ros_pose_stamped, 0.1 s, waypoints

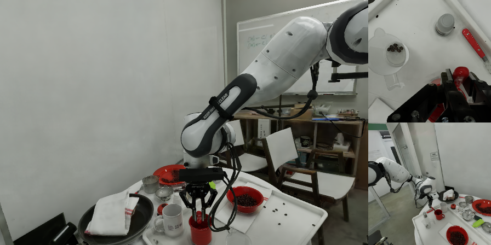R 665 75 163, -13 23 -96, 84 54 2, 16. Camera 361 560 628, 56 -80 -24, -83 -56 -7
pose: {position: {x: 0.6651, y: 0.0747, z: 0.1634}, orientation: {x: -0.473, y: -0.871, z: -0.072, w: 0.111}}
gripper: {position: 0.0161}

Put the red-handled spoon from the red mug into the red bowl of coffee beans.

pose: {position: {x: 0.6546, y: 0.0795, z: 0.2005}, orientation: {x: -0.477, y: -0.869, z: -0.065, w: 0.117}}
gripper: {position: 0.0002}
